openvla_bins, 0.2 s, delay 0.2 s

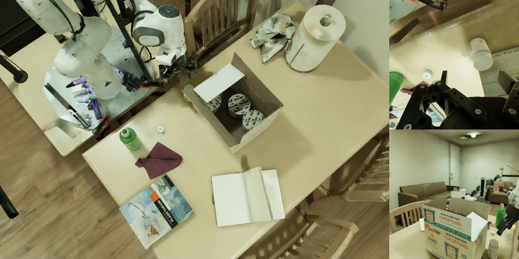R -65 -208 1362, 6 55 83, 95 -28 11, 86. Camera 1401, 0 -28 -96

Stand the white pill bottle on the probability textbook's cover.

132 128 131 124 131 129 251
